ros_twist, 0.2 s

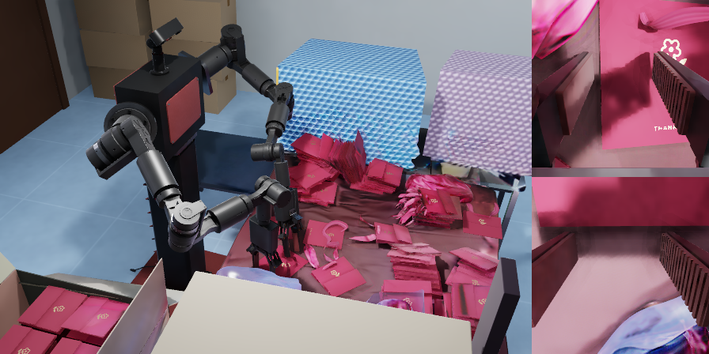R 421 -277 17, 0 0 -100, 93 -36 0, 63. L 482 -155 28, 25 -30 -92, -37 -91 20, 47. Camera 866 -1473 1280, -28 77 -56, 94 34 0

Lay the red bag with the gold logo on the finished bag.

right_twist: {linear: {x: 0.000, y: 0.004, z: -0.008}, angular: {x: 0.00, y: 0.00, z: 0.00}}
right_gripper: {position: 0.064}
left_twist: {linear: {x: 0.007, y: -0.002, z: -0.002}, angular: {x: 0.00, y: 0.00, z: 0.00}}
left_gripper: {position: 0.048}
